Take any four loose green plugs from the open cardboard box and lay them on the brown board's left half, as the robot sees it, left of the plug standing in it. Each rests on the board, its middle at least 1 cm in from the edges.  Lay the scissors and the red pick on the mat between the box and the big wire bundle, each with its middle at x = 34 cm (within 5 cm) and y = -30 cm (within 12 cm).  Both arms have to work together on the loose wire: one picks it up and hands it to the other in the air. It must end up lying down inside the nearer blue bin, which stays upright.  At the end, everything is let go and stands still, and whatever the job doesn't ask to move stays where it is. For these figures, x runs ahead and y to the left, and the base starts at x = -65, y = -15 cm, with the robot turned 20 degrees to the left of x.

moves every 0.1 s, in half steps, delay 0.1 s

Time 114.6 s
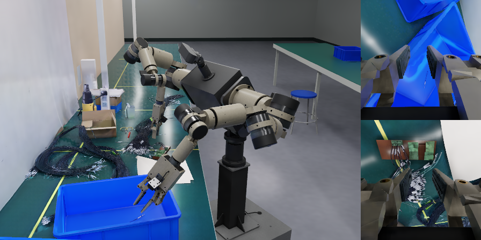C520 R462684691486599504473500404033e441568728 L465662490442582498427450547026e562597530 E479566

hold
hold
hold
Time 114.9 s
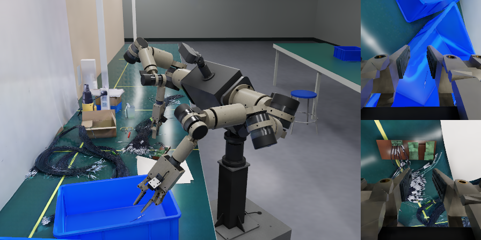C520 R462684691486599504473500404033e441568728 L465662490442582498427450547026e562597530 E479566

done
